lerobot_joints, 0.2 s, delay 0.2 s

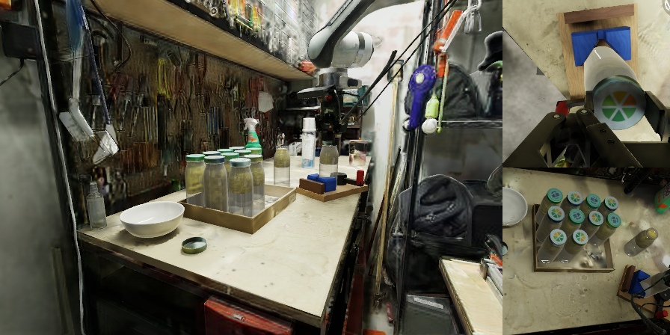R joints 3 13 -45 -107 10 118 80, 473 -382 181, 1 0 -100, 80 -61 1, 51. Camera 311 492 262, 46 -87 -19, -88 -47 -1
{"j1.pos": 3.0, "j2.pos": 12.7, "j3.pos": -45.1, "j4.pos": -107.4, "j5.pos": 10.4, "j6.pos": 117.9, "j7.pos": 80.3, "grip.pos": 58}

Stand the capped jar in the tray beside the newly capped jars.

{"j1.pos": 3.3, "j2.pos": 10.4, "j3.pos": -45.4, "j4.pos": -103.5, "j5.pos": 7.9, "j6.pos": 112.2, "j7.pos": 79.2, "grip.pos": 13}
